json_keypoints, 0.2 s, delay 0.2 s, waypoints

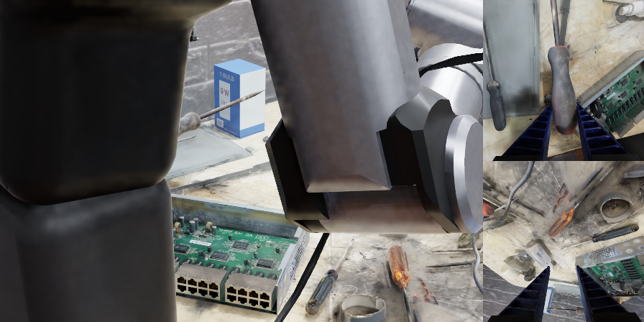R 352 -50 109, 19 36 -91, -98 8 -17, 44. L 248 319 104, 26 -20 -94, -2 -98 21, 36. Camera -301 -571 544, 57 70 -42, 78 -63 0
{"right": {"points": [328.8, -93.9, 218.7, 383.2, -53.1, 114.8, 320.7, -47.8, 103.7]}, "left": {"points": [216.6, 344.0, 216.8, 247.3, 291.9, 109.4, 248.4, 347.1, 97.8]}}

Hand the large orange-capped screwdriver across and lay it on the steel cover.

{"right": {"points": [329.8, -107.3, 197.1, 378.3, -96.2, 83.5, 325.0, -62.6, 81.5]}, "left": {"points": [193.9, 382.6, 192.7, 217.4, 365.2, 75.9, 218.0, 385.2, 74.8]}}
